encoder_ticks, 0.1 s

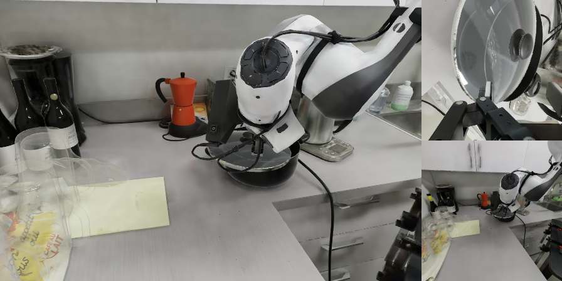R joints -13 26 42 -123 -75 111 -129, 553 94 207, 34 -65 -68, 30 -61 74, 65. Camera 256 654 515, 56 -69 -46, -77 -64 2
1898,2346,2520,643,1194,3311,577,65

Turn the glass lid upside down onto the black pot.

1997,2388,2486,616,1066,3205,671,60
